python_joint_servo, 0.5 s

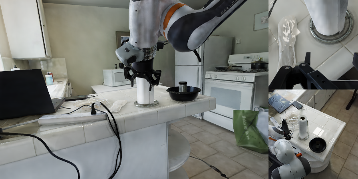R joints 15 15 17 -108 -51 121 -54, 623 220 430, 43 -44 -79, -87 -44 -23, 72. Camera 243 692 539, 65 -73 -19, -75 -66 -7
arm.servo_j([0.263, 0.268, 0.297, -1.878, -0.888, 2.111, -0.944])
arm.gripper.move(0.072)

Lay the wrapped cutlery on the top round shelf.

arm.servo_j([0.351, 0.586, 0.280, -1.492, -1.012, 1.925, -1.121])
arm.gripper.move(0.078)
